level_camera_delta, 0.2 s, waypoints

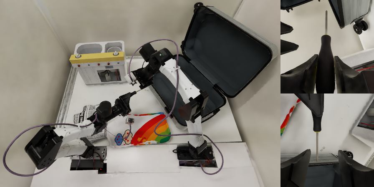R -21 688 495, -60 80 -8, -56 -34 76, 50. L -84 760 455, 76 19 62, -31 95 8, 27. Camera 949, -2 85 53, 100 2 0

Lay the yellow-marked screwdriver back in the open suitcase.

R495517489491497498499 L501486505505500500473
